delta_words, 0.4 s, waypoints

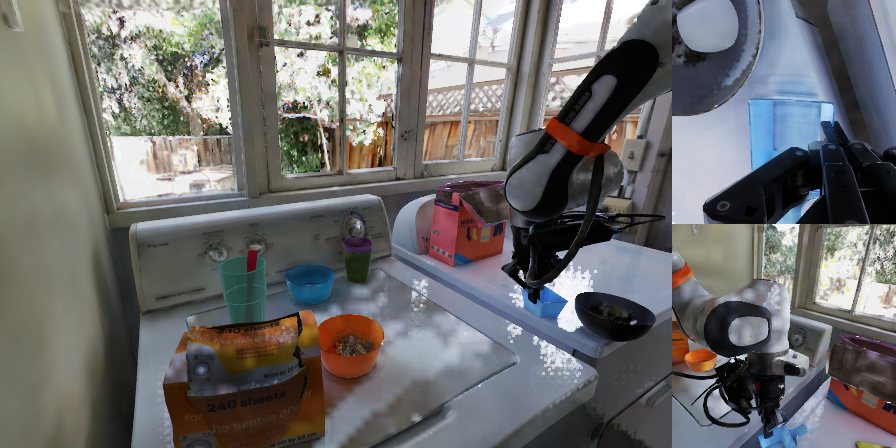R 419 350 618, 17 98 0, -98 17 -9, 2. Camera 396, 0 29 96, 100 1 0

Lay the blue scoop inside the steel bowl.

R left 1 down 4 away 6 tipaway 0 close 2
